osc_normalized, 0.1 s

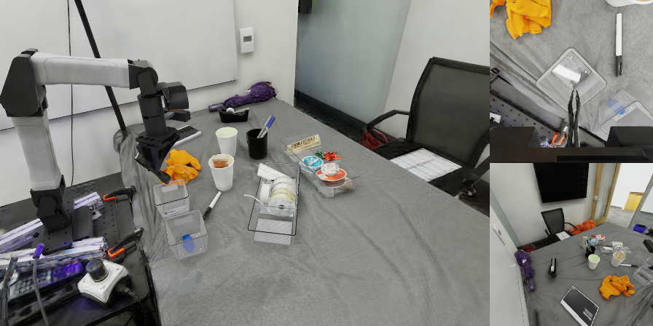R 283 -55 198, -4 -2 -100, 62 -78 -1, 20. Camera 260 -734 623, 34 75 -56, 90 -44 -6

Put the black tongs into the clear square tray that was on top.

[0.000, -0.003, 0.002, -0.028, -0.061, -0.025, 1.00]
